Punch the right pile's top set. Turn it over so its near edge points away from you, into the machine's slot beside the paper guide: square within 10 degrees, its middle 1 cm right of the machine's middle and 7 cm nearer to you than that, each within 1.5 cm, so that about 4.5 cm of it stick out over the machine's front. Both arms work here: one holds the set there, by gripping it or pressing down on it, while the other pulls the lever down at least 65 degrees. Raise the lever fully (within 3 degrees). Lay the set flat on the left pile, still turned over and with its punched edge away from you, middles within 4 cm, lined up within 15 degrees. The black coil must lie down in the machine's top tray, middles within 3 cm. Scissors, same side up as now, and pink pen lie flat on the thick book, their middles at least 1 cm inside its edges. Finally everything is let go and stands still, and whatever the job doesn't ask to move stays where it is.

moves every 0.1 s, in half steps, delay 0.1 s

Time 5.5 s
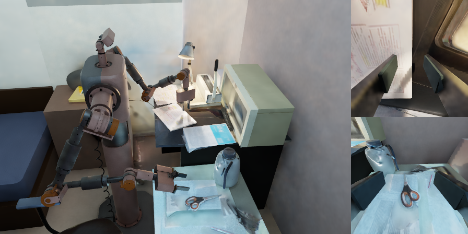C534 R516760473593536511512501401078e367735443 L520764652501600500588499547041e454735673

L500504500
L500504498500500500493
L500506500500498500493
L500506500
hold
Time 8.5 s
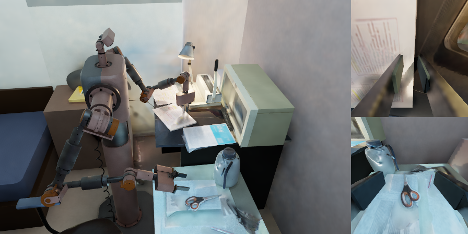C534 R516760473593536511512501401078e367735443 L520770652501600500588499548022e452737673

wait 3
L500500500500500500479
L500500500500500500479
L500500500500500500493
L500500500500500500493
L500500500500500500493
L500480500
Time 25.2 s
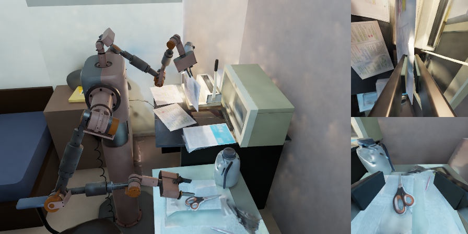C534 R523763466593535512512501401078e374736435 L529704667535593511588464530009e475707683

R516508484 L501500524501510496493
R514510484e514502488 L505502523501510496493
R519510482e516502488 L507502525501510496493
R521510481 L506502527500508498493
R519512482500500498500 L508502527500508498493
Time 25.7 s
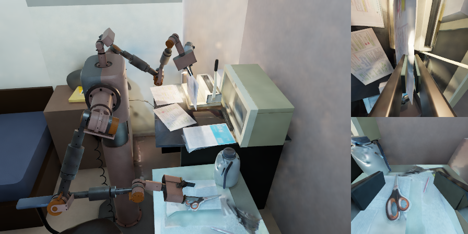C534 R527766462593535513513500401078e378737430 L530704673539592508589460521009e472708690

R516510484 L507502523501508496493
R516510484 L507502523
R519510482 L511502526500502498493
R520510483500498498500 L513502526500504498493
R520510483 L513502526
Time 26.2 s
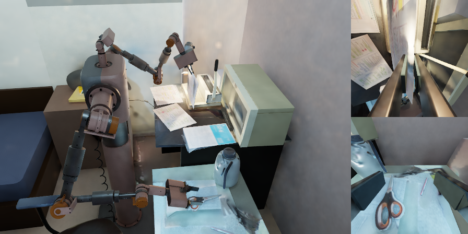C534 R532768458593533513513501401078e383737425 L532704679542591506589458515009e469708696

R516510484 L511502522
R516510484 L511502522500500498493
R517512482 L513502524
R519512482498498498500 L515502524e497502504
R519514482 L515502524e498502502
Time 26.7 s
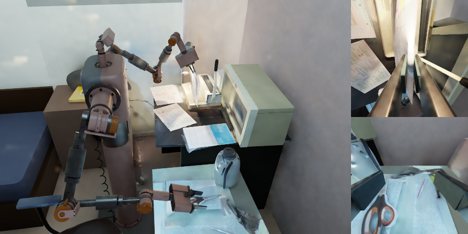C534 R537771453594533514514500401078e388735419 L536705685543590506589457514009e467708700

R516512484 L513502522500500498493
R514514486 L513502520
R516516486500498498500 L515502522
R516518486 L517502522500498498493
R516520484 L517502522
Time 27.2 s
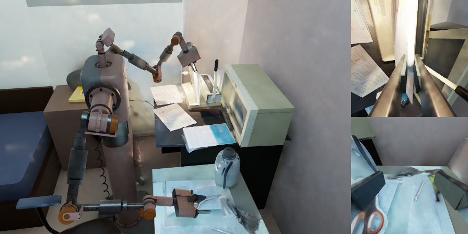C534 R541775449594531515516500401078e394734414 L540706691544590506589456514009e466708701

R514516488 L513502520
R510518489 L513502520
R510522489 L515500522
R510526489 L517500522500500498493
R509526491 L517502522
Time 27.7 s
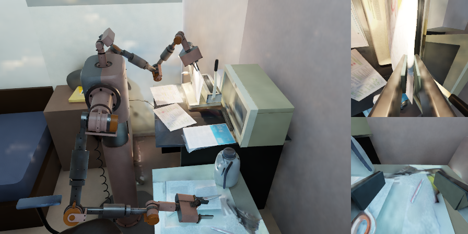C534 R544780446594531515516500401078e398733411 L544706696544589506588455514009e466706704

R509522493 L513502520
R505520495 L513502520
R502522498 L515502520500500498493
R502524500 L514500518
R500522500 L512500516
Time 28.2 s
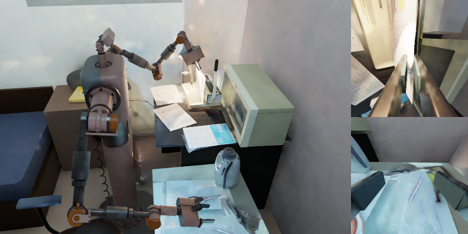C534 R546786445594531515516500401078e401733410 L548706701545589506588454514009e465705706

R500520498 L512502516
R500518498 L510502513500500498493
R500512500 L507500511
R500512500 L507500509
R500512500 L507500509
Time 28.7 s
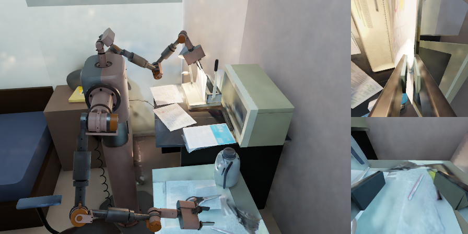C534 R546790445594531515516500401078e403734410 L550707705546588507587453513009e465704707

R500512500 L507500509
R500510500 L507500509
R500510500 L507500509
R500510500 L505500507
R500508500 L505500507
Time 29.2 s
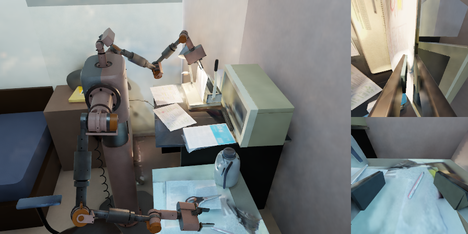C534 R546793445594531515516500401078e404735411 L552707707546588507587453513009e465703708

R500506500 L505500507
R500506500 L503500504500498498493e501504494
R500506500 L503500504e501506494
R500506500 L503500504
R500506500 L504500503
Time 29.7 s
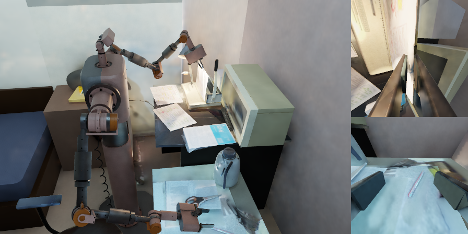C534 R546794445594531515516500401078e404735411 L553706709547588507587452514009e465703708

R500506500 L504500503
R500504500 L501502504
R500504500 L503500504
R500506500 L503500504
R500506500 L503500504
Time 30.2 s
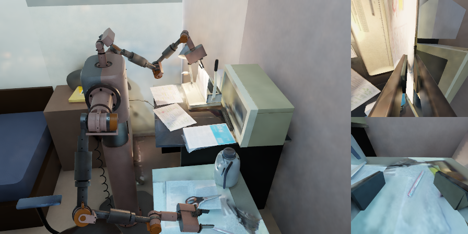C534 R546795445594531515516500401078e405735411 L554707709547588507587453514009e465703708

R500506500 L503500504
R500504498 L503500504
R500504498
hold
hold
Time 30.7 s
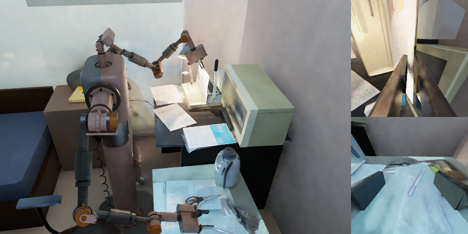C534 R546797445594531515516500401078e405736412 L554707710547588507587453514009e465703708

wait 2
L490502499
L478504497
L472506496
L470506496
L474506497500502498493
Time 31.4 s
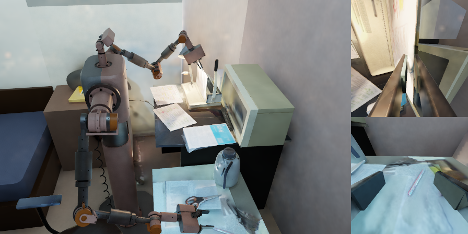C534 R546797445594531515516500401078e405736412 L550708709547588507587452514009e463705709

L476508497
L474508497
L472508496
L472508496
L474508497
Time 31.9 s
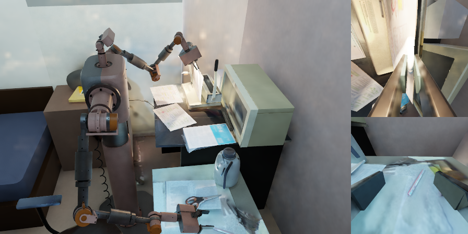C534 R546797445594531515516500401078e405736412 L543709708548587507586451513009e459710710

L474508497
L474510497
L473510494
L473510494
L476510497
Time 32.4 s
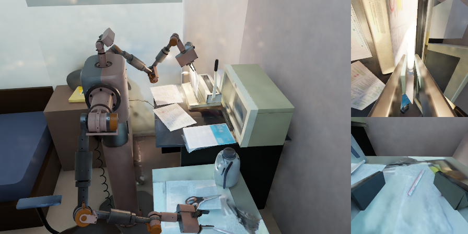C534 R546797445594531515516500401078e405736412 L537711707548587507586451513009e456714710

L478514497e491520489
L478518497e490524487
L478520495
L476520497
L482514498
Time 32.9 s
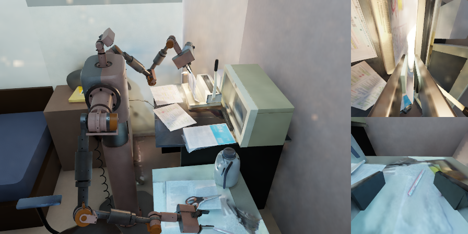C534 R546797445594531515516500401078e405736412 L531715707548587507586451513009e452719708

L502514500
L516518504
L520520505
L518518502
L522510503e512500487
